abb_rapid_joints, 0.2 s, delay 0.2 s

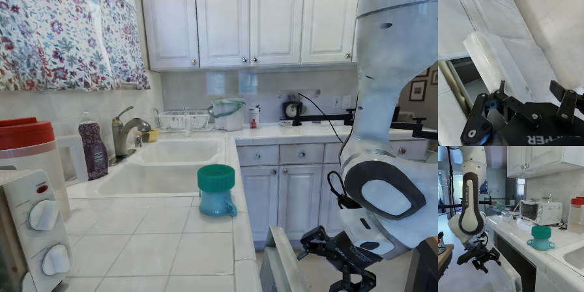R joints 37 40 -8 -143 -143 145 101, 365 120 -125, 56 -15 -82, -78 24 -58, 88. Camera 425 588 305, 33 -91 -25, -94 -33 -4
MoveAbsJ [37.5,40.3,-7.7,-142.5,-142.5,145.3,101.4], vmax, fine, tool0;
g_MoveTo 87.8;

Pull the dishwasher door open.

MoveAbsJ [35.9,42.7,-6.4,-142.8,-144.2,147.2,103.5], vmax, fine, tool0;
